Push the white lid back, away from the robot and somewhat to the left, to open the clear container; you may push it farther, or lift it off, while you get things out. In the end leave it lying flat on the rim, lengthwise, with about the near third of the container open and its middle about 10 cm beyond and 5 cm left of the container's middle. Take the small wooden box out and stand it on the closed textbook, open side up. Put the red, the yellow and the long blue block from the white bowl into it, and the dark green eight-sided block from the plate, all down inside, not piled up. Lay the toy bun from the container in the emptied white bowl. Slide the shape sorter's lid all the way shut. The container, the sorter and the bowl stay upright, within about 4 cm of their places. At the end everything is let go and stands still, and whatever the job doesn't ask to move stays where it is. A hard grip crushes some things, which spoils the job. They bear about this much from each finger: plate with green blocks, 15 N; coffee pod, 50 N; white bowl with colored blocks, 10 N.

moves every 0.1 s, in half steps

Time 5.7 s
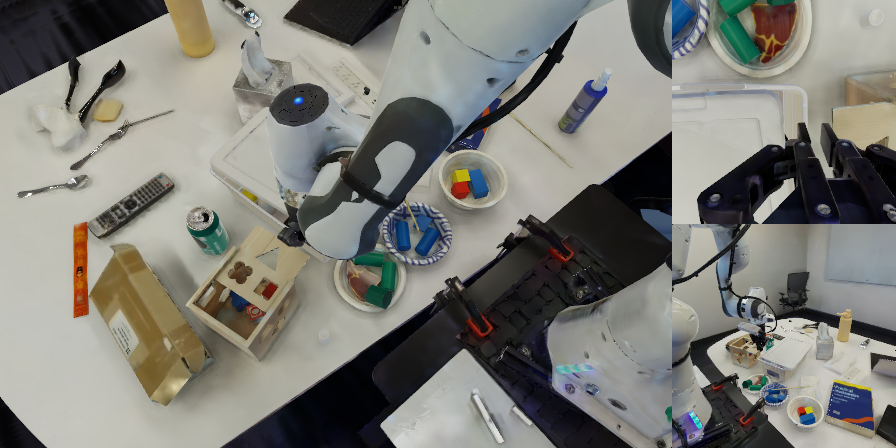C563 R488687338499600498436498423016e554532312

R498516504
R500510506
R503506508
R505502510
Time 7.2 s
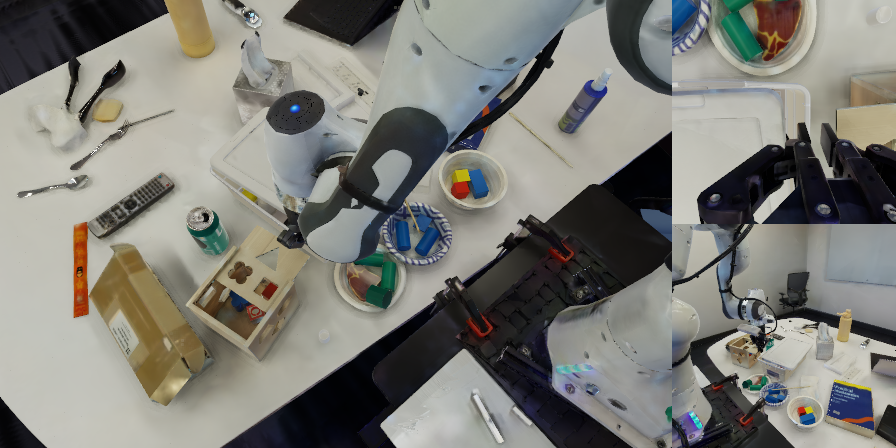C563 R488690339500600500437500422016e552534313

R500536500
R500532500
R496528500
R494524502
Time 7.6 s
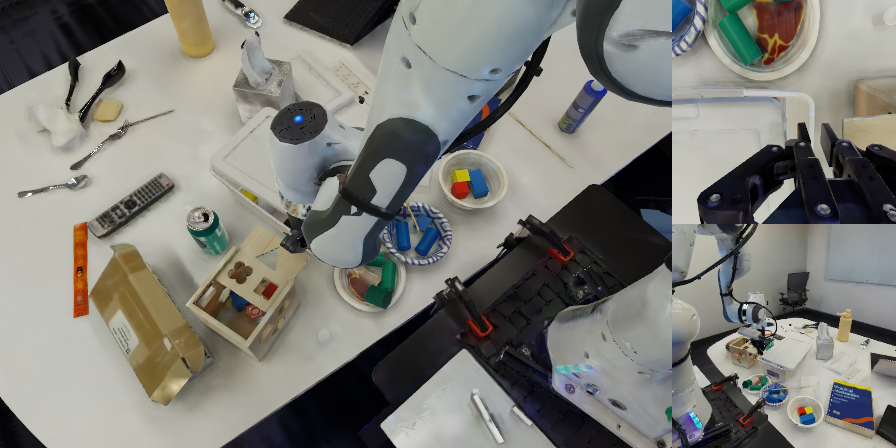C563 R489694338500600500437500422016e550536314

R494522502
R494522502
R494522500
R494524500
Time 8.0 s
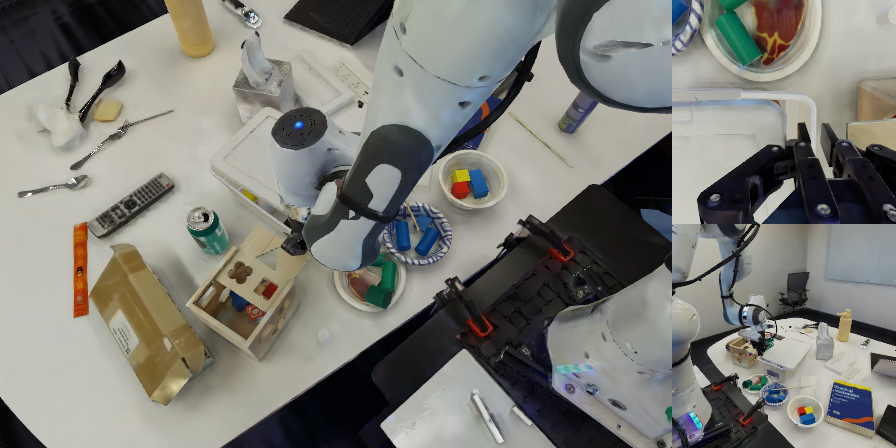C563 R488697338500600500437500422016e548538314

R494518500
R494512502
R494506502
R496502502
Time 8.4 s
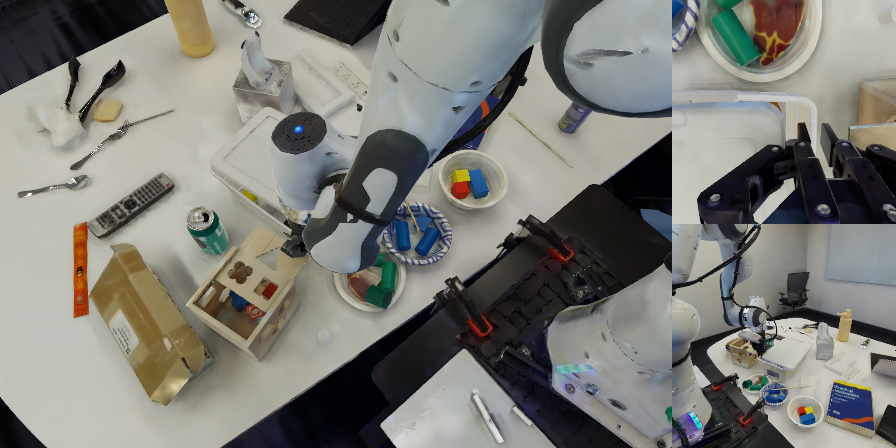C563 R488698338500600500437500422016e547539315

R496502502
R496502502
hold
hold
hold
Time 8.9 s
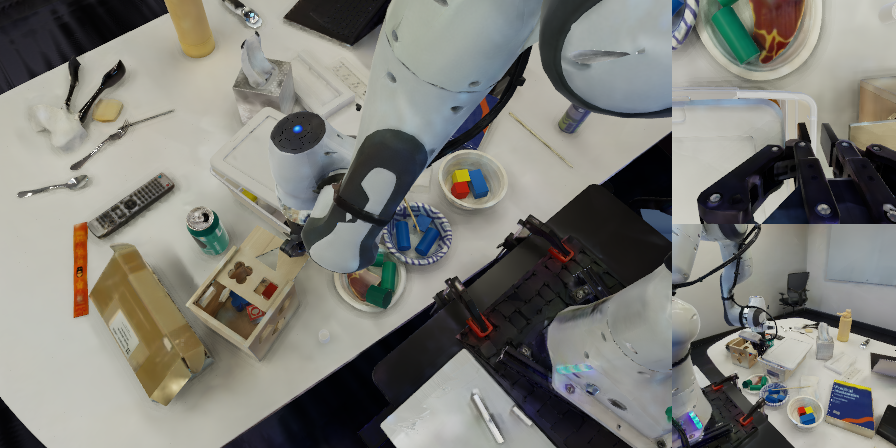C563 R488698339500600500437500422016e547540315

hold
hold
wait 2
R502500500500500500484
R502500500500500500484
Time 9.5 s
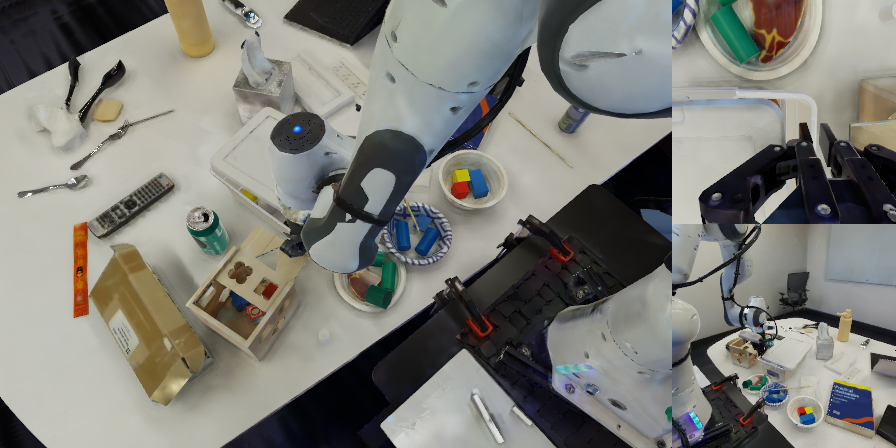C563 R488699339500600500437500422008e547540315

R502500500500500500487
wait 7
R504500498500498500497
R508500499500494500497
R514500501500490500497
R520500501500484500497
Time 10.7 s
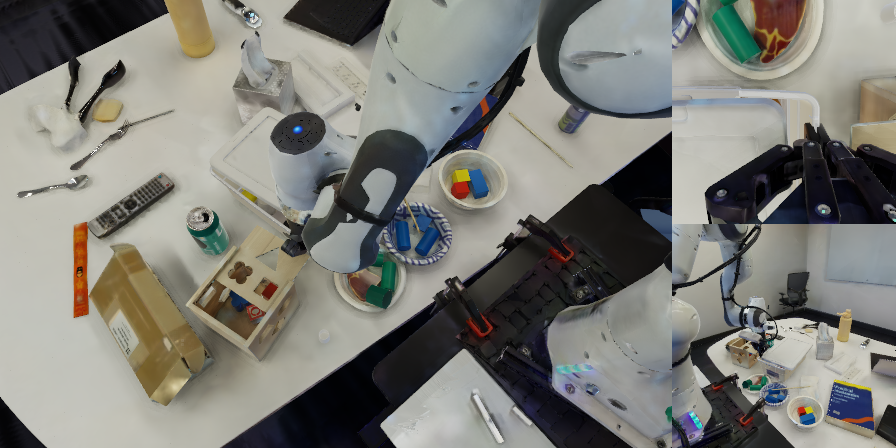C563 R488699339500600500438500421004e547540315

R520500501500484500497
R524498502500482500497
R530498504498480500497
R530498506498480500497
